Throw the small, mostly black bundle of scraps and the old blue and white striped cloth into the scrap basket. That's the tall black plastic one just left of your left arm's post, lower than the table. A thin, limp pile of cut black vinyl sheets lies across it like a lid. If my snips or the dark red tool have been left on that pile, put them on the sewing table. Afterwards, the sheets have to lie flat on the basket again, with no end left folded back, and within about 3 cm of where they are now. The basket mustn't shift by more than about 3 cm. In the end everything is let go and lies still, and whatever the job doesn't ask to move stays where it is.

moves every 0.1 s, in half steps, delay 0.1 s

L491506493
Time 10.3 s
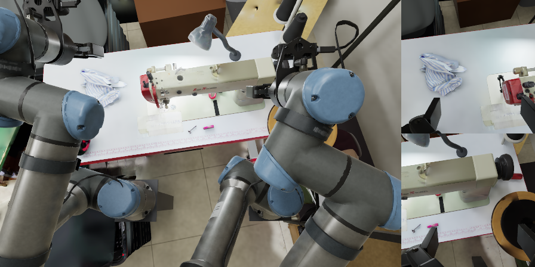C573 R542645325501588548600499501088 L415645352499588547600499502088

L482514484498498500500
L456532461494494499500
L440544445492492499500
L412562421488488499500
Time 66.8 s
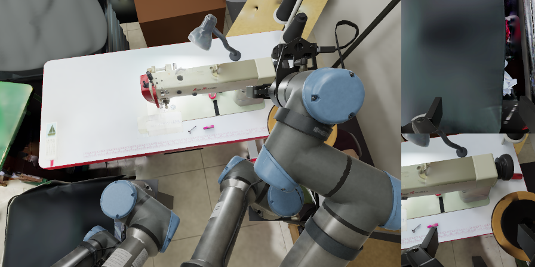C573 R542645325501588548600499501088 L391786202456584531590542513085

L495392477502500484500
L472392483503500476500
L466398484503500478500
L469426488502500482500
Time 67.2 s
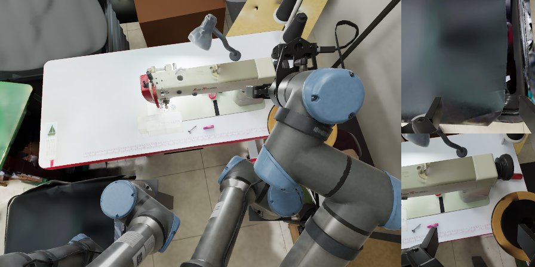C573 R542645325501588548600499501088 L390768199465588533594532514085

L479448492501500490500
L490478497
L494490497
hold
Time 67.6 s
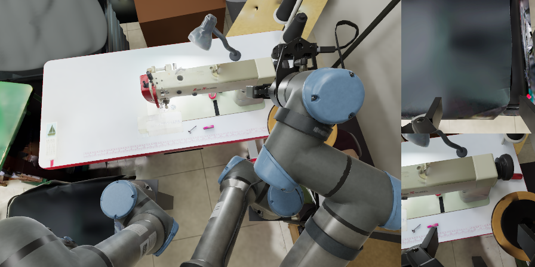C573 R542645325501588548600499501088 L386760198471589534596526514085

hold
hold
hold
hold
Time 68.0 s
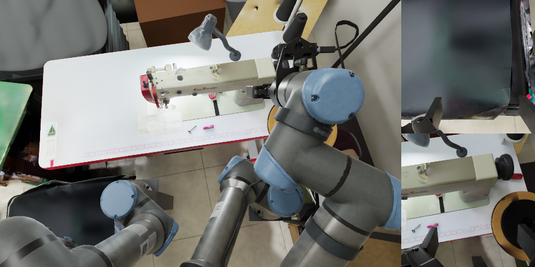C573 R542645325501588548600499501088 L386759198471589534596526514085

hold
hold
hold
hold
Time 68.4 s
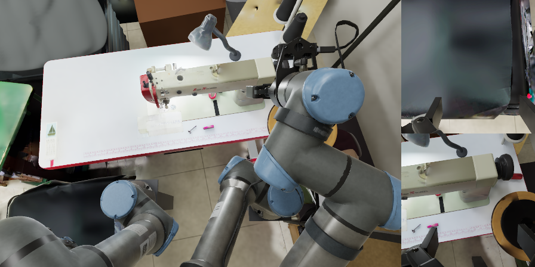C573 R542645325501588548600499501088 L386759198471589534596526514085

hold
hold
hold
hold
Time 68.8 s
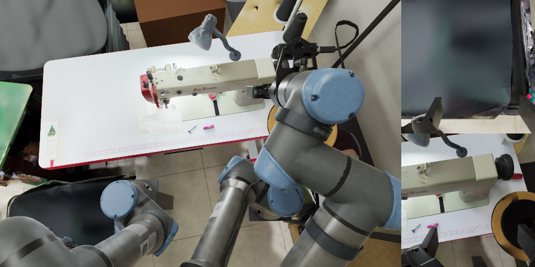C573 R542645325501588548600499501088 L386759198471589534596526514085

done
